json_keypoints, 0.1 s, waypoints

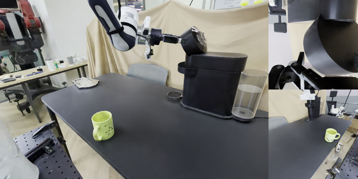R 759 -94 360, 63 -76 -18, 77 64 0, 84. Camera 101 -439 446, 61 67 -42, 72 -69 -7
{"arm": {"points": [683.8, -3.1, 381.3, 719.2, -127.2, 359.9, 799.4, -60.4, 359.4]}}

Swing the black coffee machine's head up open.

{"arm": {"points": [683.5, 24.0, 374.4, 720.4, -99.9, 353.8, 799.9, -32.2, 353.6]}}
